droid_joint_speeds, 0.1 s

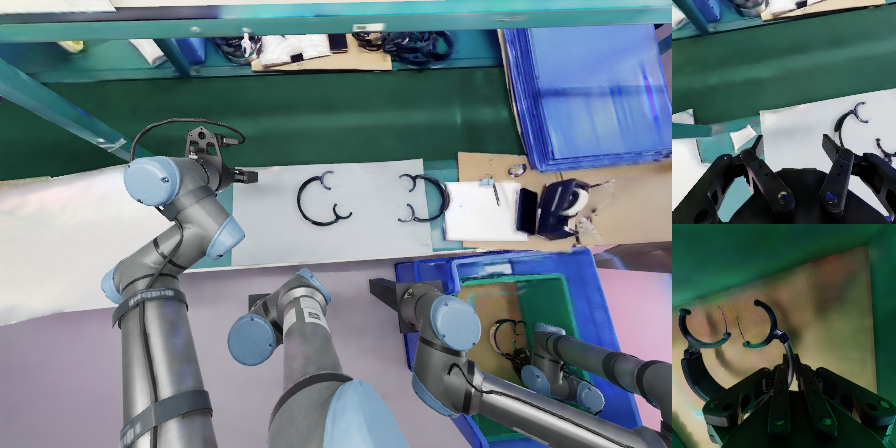R joints -198 -150 -109 -12 90 -4, -302 -722 -262, 0 0 -100, -96 26 0, 12. L joints -55 -72 -137 -42 72 41, 439 298 183, 43 -7 -90, -18 -98 -1, 88. Camera 166 53 799, 17 -4 -98, -7 -100 3

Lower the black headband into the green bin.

[0.01, -0.14, 0.06, 0.07, 0.00, 0.01, 1.00, 0.00, 0.00, 0.00, 0.00, 0.00, 0.00, 0.00]
